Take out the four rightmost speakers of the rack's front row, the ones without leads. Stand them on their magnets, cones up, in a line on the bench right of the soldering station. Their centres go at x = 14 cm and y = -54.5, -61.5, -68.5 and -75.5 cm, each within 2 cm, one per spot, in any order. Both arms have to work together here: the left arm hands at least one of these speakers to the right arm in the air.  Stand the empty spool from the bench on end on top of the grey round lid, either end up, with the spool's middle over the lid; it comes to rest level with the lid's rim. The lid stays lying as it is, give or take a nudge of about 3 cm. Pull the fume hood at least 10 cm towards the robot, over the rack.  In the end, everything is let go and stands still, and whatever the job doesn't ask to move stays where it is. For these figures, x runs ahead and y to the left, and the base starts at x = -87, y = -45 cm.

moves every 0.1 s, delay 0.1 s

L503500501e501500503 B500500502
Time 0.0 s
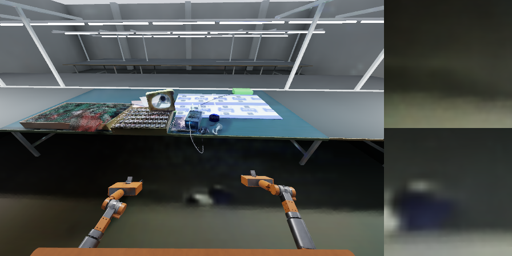C534 R600695386500570571600501499088e604654255 L402696377497563578600501502089e400656243 E500534

R497498502 L512503503497501499500e504500508
R497498502 L526501508494504497500e507499519
R498498501 L540497513493507496500e510498529
R498499501 L553493516491509496500e513496537
R499499500 L565487516490512497500e516493545
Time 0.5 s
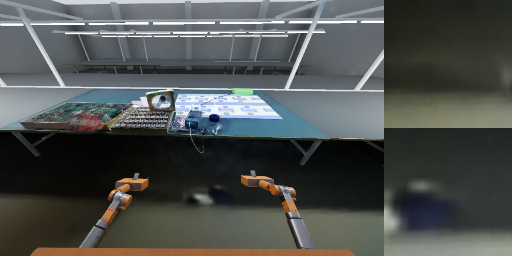C534 R600695386500570571600501499088e604654255 L419694383508570571600496492089e404654254 E500534

L574478515490517497500e518490550
L581471510489521498500e520485555
L584462504489524500500e521479558
L583454495490527503500e523474559
L577448486491530505500e523468558
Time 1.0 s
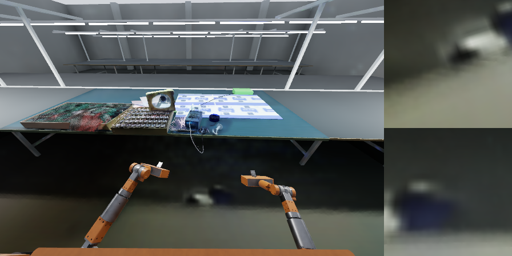C534 R600695386500570572600501499088e604654255 L462677385533583546588491453089e414645282 E500534

L568444478492532508500e523463557
L556443472493533511500e524458553
L543443467494534513500e524456548
L529445465496533515500e522454543
L516448467497530516500e520455536
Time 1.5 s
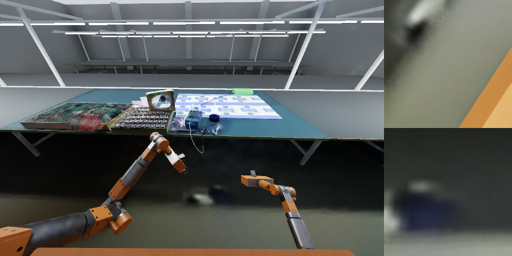C534 R600695386500570572600501499088e604654255 L489648368531594512545496411089e425624308 E500534

L505452470498527517500e519456530
L498456474499525516500e517459525
L494462479499521515500e514464519
L492470484499516513500e512470514
L493478489500511510500e509479509
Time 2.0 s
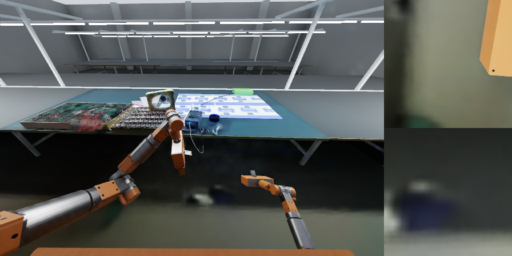C534 R600695386500570572600501499088e604654255 L488626355506600501503501400089e433605321 E500534

L496487493500506506500e505488504
L498496497e502496501
hold
L499502499
L499502499
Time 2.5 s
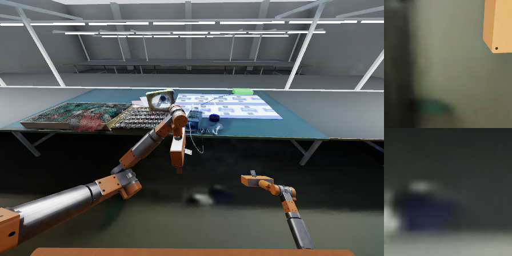C534 R600695386500570572600501499088e605653256 L487623353500600501497501400089e435600323 E500534

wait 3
R499497502e501499502
R494488506501500502500e503498507
R487477511501501505500e506497513
R482466515501501508500e509494519
R477455517502500509500e512492525
R473448516501500509500e515489529
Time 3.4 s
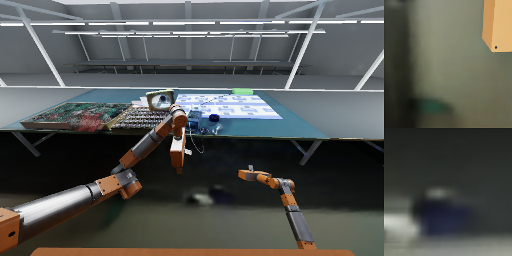C534 R591682392493569572599513498088e608651263 L487623353500600501497501400089e435600323 E500534

R470443512500501510500e517486533
R468440508500501510500e519483535
R468441501498500509500e520480537
R471443493496501508500e521476538
R475446486495502506500e523472538
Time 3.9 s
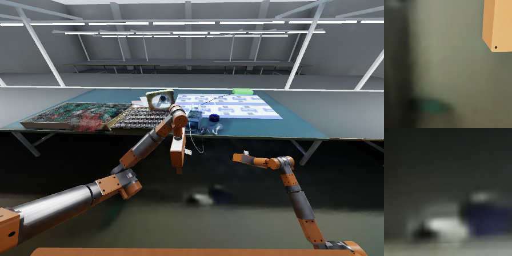C534 R574652392481570569595531495088e618641281 L486623353500600501497501400089e435600323 E500534

R480452480495503504500e524469536
R488459474494504502500e524467534
R497467470493506499500e524465532
R506473468493508497500e523463529
R514478467494509495500e523463525
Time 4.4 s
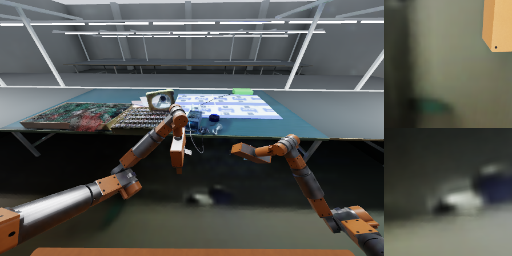C534 R569633377485579560593532481088e630625298 L486623353500600501497501400089e435600323 E500534

R522482467495511493500e522463522
R528485468495512492500e520464519
R532486471496513492500e519465515
R534487474498513492500e517468511
R533488477500512492500e515472508
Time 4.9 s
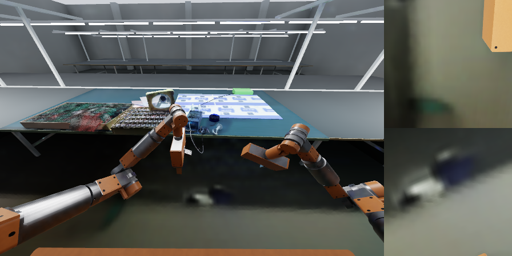C534 R583626359510584553589517457088e639607307 L486623353500600501497501400089e435600323 E500534

R530489480500511493500e513476506
R526491484500509494500e510481504
R520493489501506495500e508486502
R511495494501503497500e504492501
R504498498e501497501
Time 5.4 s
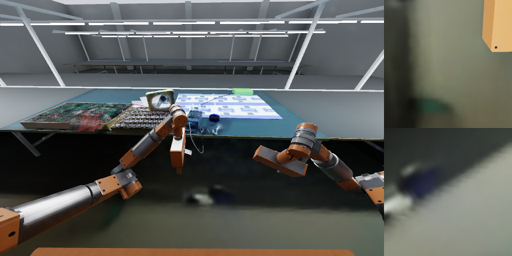C534 R595622351525583550583508445088e644598310 L486623353500600501497501400089e435600323 E500534

hold
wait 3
B505502500
B509504500
B514505500
B516507500
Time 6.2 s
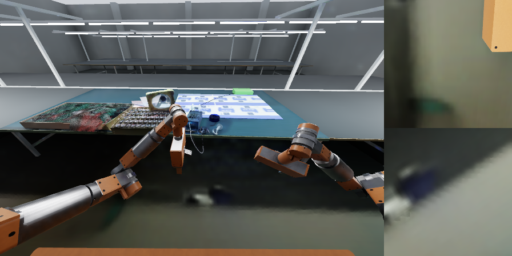C534 R595622352526582550583508445088e644598311 L486623354500600501497501400089e435600324 E500534

B517507500
B517508500
B518508500
B518508500
B518508500
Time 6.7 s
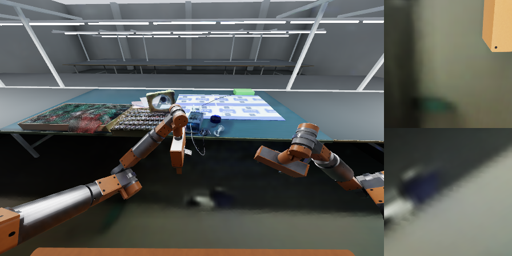C534 R596623351526582550583508444088e645599309 L487624354500600501496501400089e436601325 E500534

B518507500
B517507500
B517507500
B517508500
B517508500
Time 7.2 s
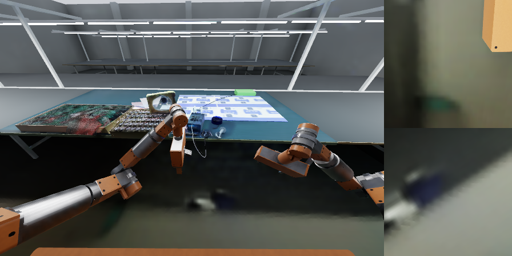C533 R595621354526582550583508445088e644596312 L486622356500600501497501400089e434598327 E500534

B518508500
B518507500
B518507500
B517507500
B517508500
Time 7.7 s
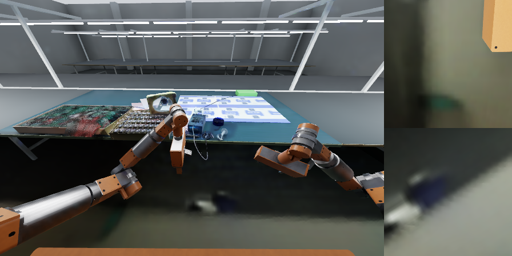C534 R595623352526582550583508445088e644598310 L485623354500600501497501400089e434600324 E500534

B517508500
B517508500
B518508500
B518508500
B518507500
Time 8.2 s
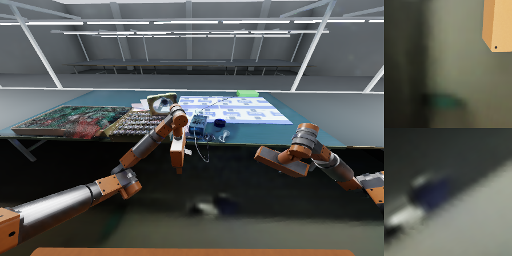C534 R595624347526582550583508444088e644599305 L486625349500600501496501400089e435601320 E500534

B517507500
B517507500
B517508500
B517508500
B518508500
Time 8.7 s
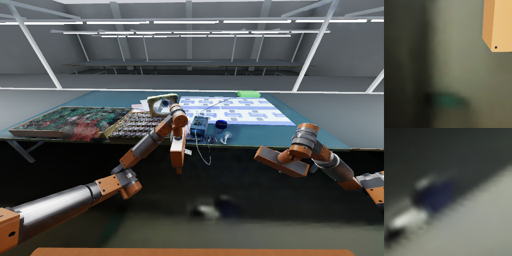C534 R594622353526582550583508445088e643598311 L485623355500600501497501400089e434600325 E500534

B518508500
B518507500
B518507500
B517507500
B517508500
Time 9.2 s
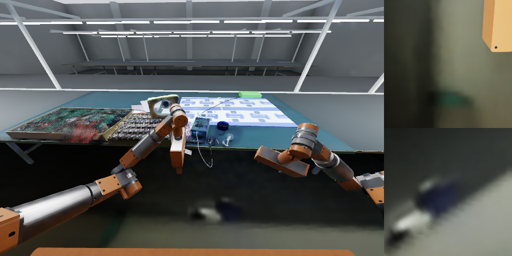C534 R594624349527582550582508443088e642600306 L485625352500600501495501400089e433602323 E500534

B517508500
B517508500
B518508500
B518507500
B518507500
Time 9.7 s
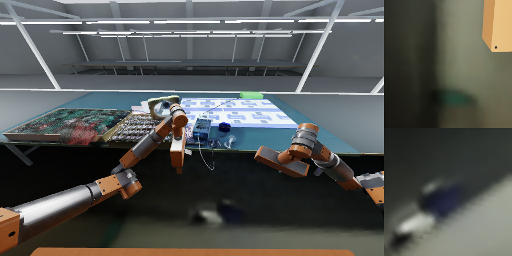C534 R591626352527582550582508443088e640602309 L482627356500600501495501400089e430604327 E500534

B517507500
B517508500
B517508500
B517508500
B518508500
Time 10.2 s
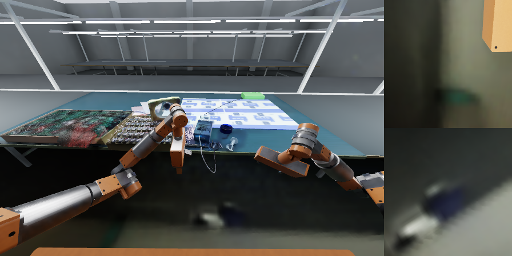C533 R594621353527582550582508443088e642596310 L485622356500600501495501400089e433598328 E500534

B518508500
B518507500
B517507500
B517507500
B517508500
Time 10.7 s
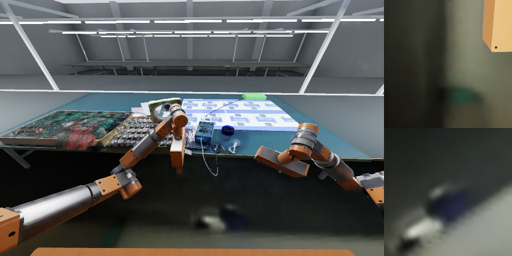C534 R595624351526582550583508445088e645599309 L486624353500600501497501400089e435601323 E500534

B517508500
B518508500
B518508500
B518507500
B518507500
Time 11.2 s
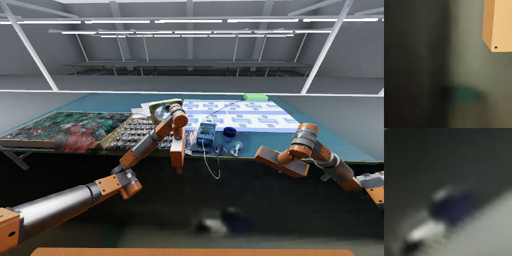C534 R592624350526582550583508445088e642599308 L483624351500600501497501400089e432601321 E500534

B517507500
B517508500
B517508500
B517508500
B518508500
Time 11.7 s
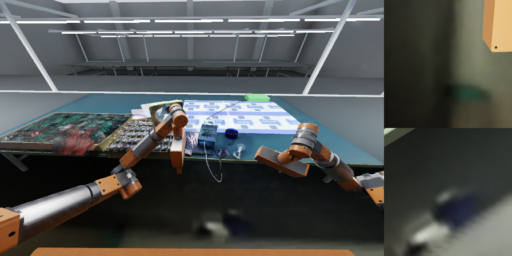C534 R596625351526582550583508445088e645600310 L487625353500600501497501400089e435602323 E500534

B518507500
B518507500
B517507500
B517508500
B517508500
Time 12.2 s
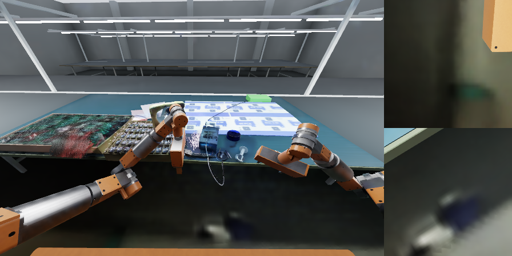C534 R595625349526582550583508444088e644601307 L486626351500600501497501400089e434603322 E500534

B517508500
B518508500
B518507500
B518507500
B517507500
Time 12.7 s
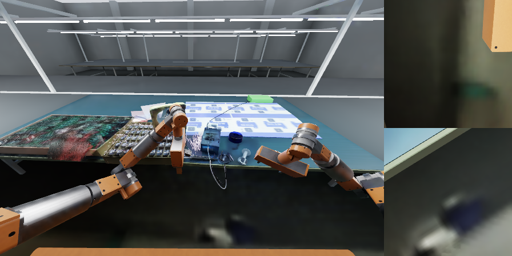C534 R595623351526582550583508445088e644598309 L486623353500600501497501400089e434600323 E500534

B517508500
B517508500
B517508500
B518508500
B518508500
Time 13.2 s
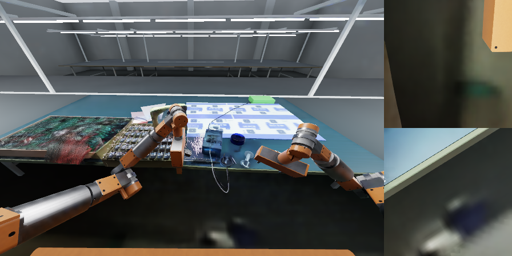C534 R592627352526582550583508445088e641603310 L483628354500600501497501400089e431605324 E500534

B518507500
B518507500
B517507500
B517508500
B517508500
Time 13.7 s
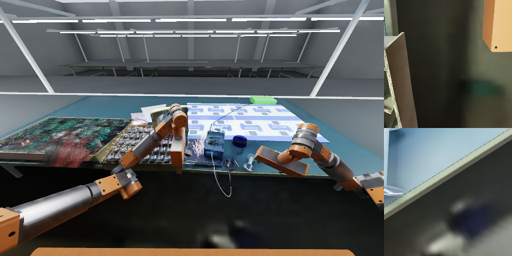C533 R594622349526582550583508444088e643598308 L485623352500600501496501400089e433600323 E500534

B517508500
B518508500
B518507500
B518507500
B517507500
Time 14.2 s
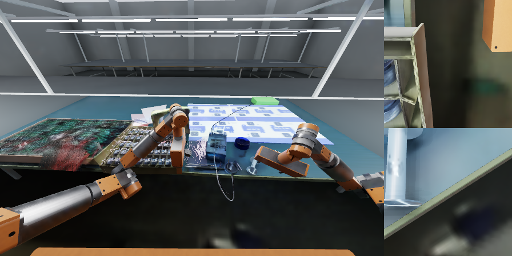C534 R594622351526582550583508444088e643598309 L485623353500600501497501400089e434600324 E500534

B517508500
B517508500
B517508500
B518508500
B518508500
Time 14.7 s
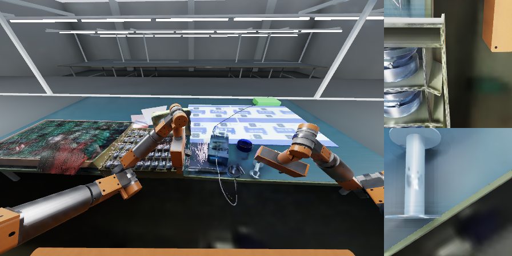C534 R595624349526582550582508444088e644599307 L486624352500600501496501400089e434601323 E500534

B518507500
B518507500
B517507500
B517508500
B517508500
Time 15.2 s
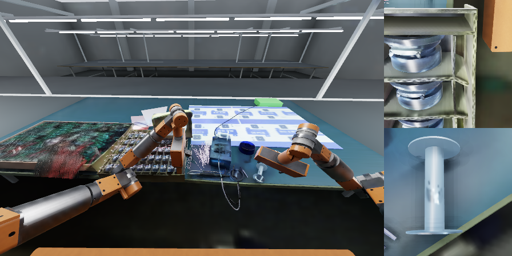C534 R595622351526582550583508444088e644598309 L486623354500600501497501400089e434600324 E500534

B513506500
B508504500
hold
hold
hold
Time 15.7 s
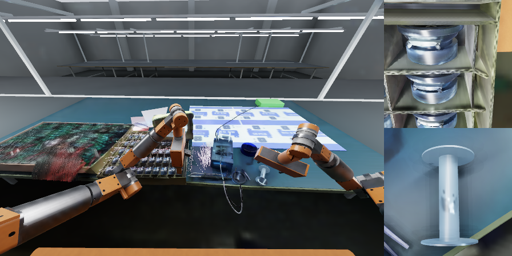C533 R597621352526582550583508444088e645597310 L488621355500600501497501400089e436599325 E500534

hold
R499503500498501500500 L499503499
R498507500497501500500 L498506498
R498507500497500500500e491517497 L498507498
R499506500497499500500e489521495 L498506498500499500500
R497508499497500501500 L498506498
R498507499497500501500 L498506498
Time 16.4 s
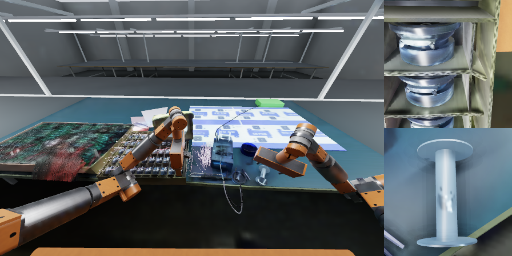C533 R597624352526585546582505443088e642602309 L487624354500600501497501400089e435601324 E500534

R499505499 L498505499
R500504500498500500500e488518496 L499504499
R499504500e484521496 L499504499
R496506498498500500500 L499504499
R499504500 L499504500
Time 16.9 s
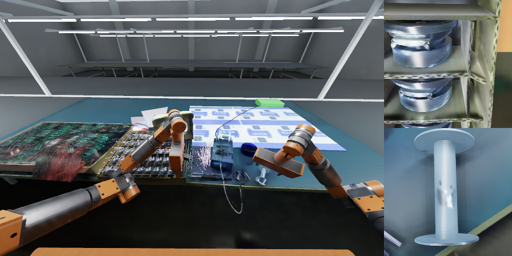C533 R596626352526586543582503443088e638608308 L486627353500600501497501400089e434603324 E500534

R499503500498500500500 L500504500
R499504499e490513497 L500504499
R499503500499499500500e488515496 L500503499
R497505499498499501500 L500503500
R499504500 L500504500
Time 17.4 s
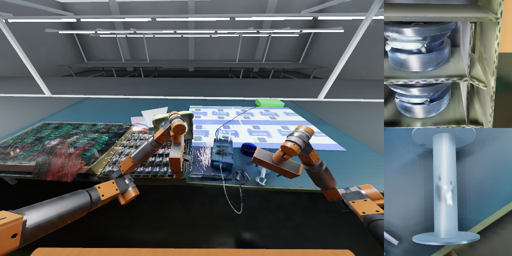C533 R596628352526587541582502443088e635612307 L486628353500600501498501400089e433604323 E500534

R500503500498500500500 L499504500
R499503500e491508498 L499503500
R499503500498500500500e490510497 L500503500
R498504499 L500503500
hold
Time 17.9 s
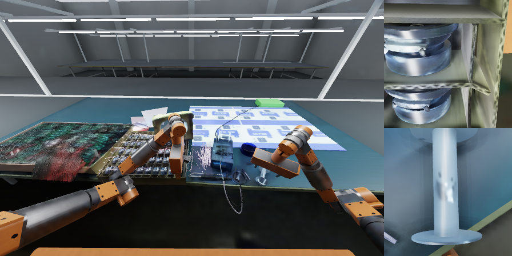C533 R596630352526589538582500443088e633615306 L486630353500600501498501400089e433605323 E500534

hold
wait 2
R500506500 L501505500500499500500
R500512500 L501510500
R500514500 L500512500
R500514500 L500512500
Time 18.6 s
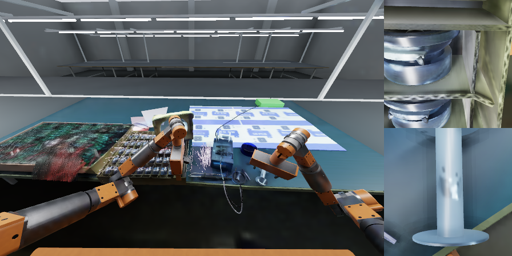C533 R595633353525589539583501444088e633617304 L486633353500600501498501400089e432607322 E500534

R501514501500500500490e498512490 L500512500
R502514502500500500490e498512489 L500512500
R501514502500500500494 L499507495
R502513503 L499502490
R504513504 L500501493
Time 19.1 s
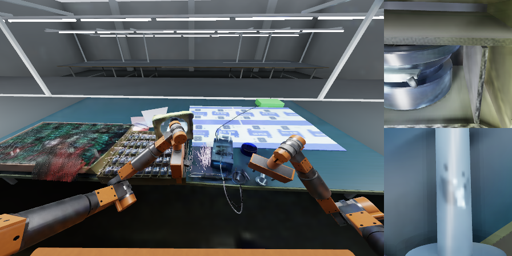C533 R595640354526588539583501444079e633621300 L486638352501600501498501400089e431609320 E500534

R504512505 L501502498
R504512505 L500502504
R504513504 L500502509
R503508502499500500493 L500506507
R502502500499500500493 L500511502
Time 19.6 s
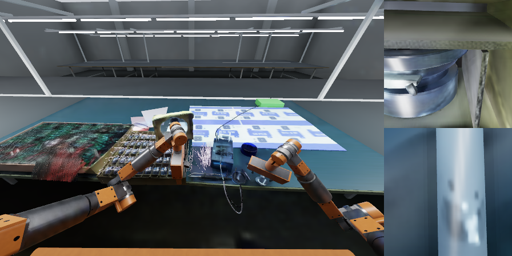C533 R597646356526589538583501444076e635623296 L486640353500600501498501400089e431610320 E500534

R500500500500500500460 L499513500
R500500500500500500460 L499513499
R500500500500500500460 L500513500
R500500500500500500460 L500514500
R500494500500500500460 L499513499e501510492
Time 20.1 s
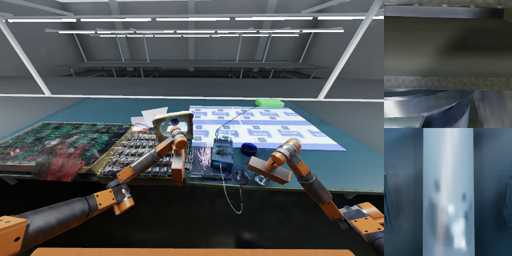C533 R597647356526589538583500444055e635623296 L486646353501600501498501400089e429613318 E500534

R500488500500500500460 L499513499e502510492
R498486501503501502490 L503508497
R495487501505503504490 L504502496
R492489500507506508490 L503500496
R490490501510507510490 L501500497
